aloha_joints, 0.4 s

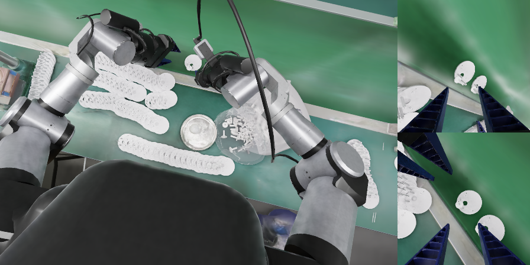R joints -56 -33 55 -83 -54 48 -88, 484 23 93, 39 53 -75, 80 -60 -1, 45. L joints -39 35 -23 -80 54 63 19, 507 130 84, 41 -37 -83, 62 -56 55, 49. Camera 160 -41 859, 13 3 -99, 23 -97 0
[-0.680, 0.606, -0.406, -1.393, 0.947, 1.104, 0.328, 0.47, -0.980, -0.570, 0.954, -1.443, -0.948, 0.830, -1.543, 0.43]

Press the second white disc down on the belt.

[-0.602, 0.689, -0.361, -1.563, 0.977, 1.154, 0.292, 0.48, -0.916, -0.727, 0.919, -1.666, -0.956, 0.876, -1.493, 0.68]
